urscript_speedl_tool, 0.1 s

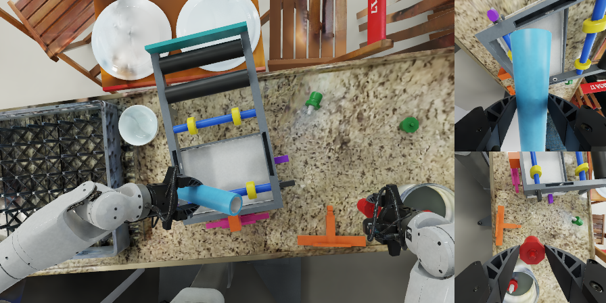R 244 835 -137, -26 96 7, -7 -9 99, 44. L -174 859 -109, 59 80 0, 12 -8 99, 52. Camera 1101, -12 99 0, 99 12 0

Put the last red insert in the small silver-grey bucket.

speedl(in_tool([-0.264, -0.029, 0.046, 0.06, -0.72, -0.17]), a=5) # right
rq_move(255) # right
speedl(in_tool([0.000, 0.000, 0.000, 0.00, 0.00, 0.00]), a=5) # left
rq_move(225) # left
